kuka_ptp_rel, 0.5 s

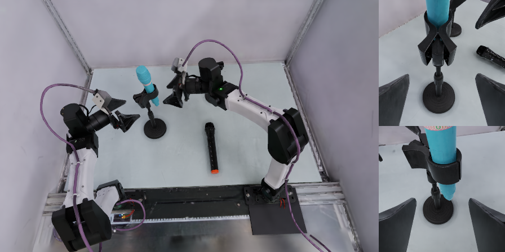R joints 37 102 82 5 -43 -9, 346 88 269, 17 97 -19, 98 -18 -2, 71. L joints 16 53 37 5 64 8, 285 230 263, 65 -76 -7, -76 -65 4, 85. Camera -181 15 937, 49 -1 -87, -4 -100 -1

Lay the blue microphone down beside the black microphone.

R: PTP_REL {A1 -0.15, A2 0.37, A3 -0.42, A4 -0.74, A5 0.08, A6 0.17}
R: GRIP(70.3)
L: PTP_REL {A1 0.09, A2 0.06, A3 -0.05, A4 0.40, A5 0.25, A6 -0.04}
L: GRIP(85.4)
